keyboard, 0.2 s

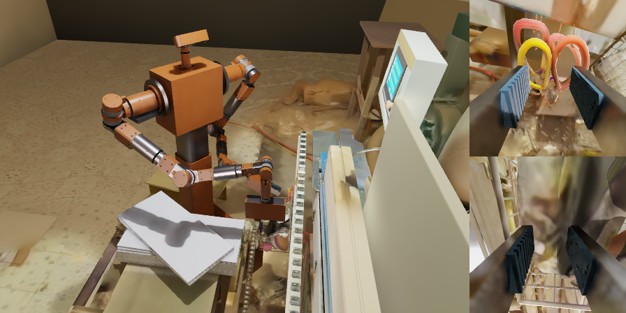R 128 1066 1024, 5 100 -1, 98 -5 -19, 29. L 209 1094 1302, 87 42 -26, -17 -24 -95, 37. Camera 1195, 0 56 83, 100 0 0

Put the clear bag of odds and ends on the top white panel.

R> d1 f7 w1 x1
